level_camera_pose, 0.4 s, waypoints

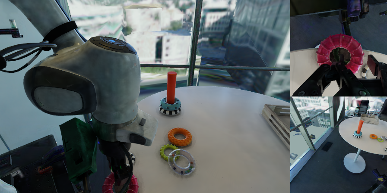R -91 383 269, -12 99 5, -49 -11 86, 46. Camera 428, -1 48 88, 100 3 0
R477596317488599505451489586046

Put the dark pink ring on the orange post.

R477598319488599506451488587046
